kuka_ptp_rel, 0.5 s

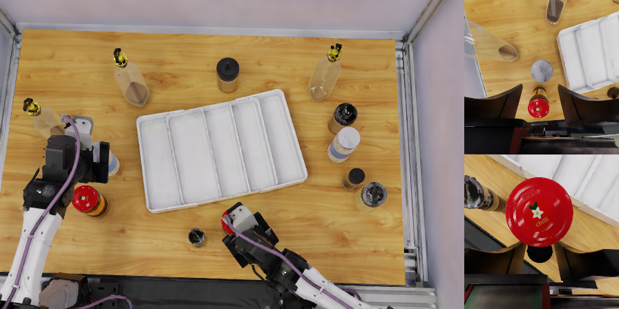R joints 57 54 28 -25 11 13, 154 -123 72, 50 41 -77, 64 -77 1, 61. L joints -6 73 63 -41 0 -1, 320 269 181, 62 -6 -78, -10 -99 0, 83. Camera 17 -92 1465, 25 1 -97, 3 -100 0

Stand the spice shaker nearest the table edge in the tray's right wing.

R: PTP_REL {A1 -0.35, A2 0.18, A3 0.29, A4 -0.31, A5 -0.41, A6 -0.20}
R: GRIP(26.2)
L: GRIP(82.0)
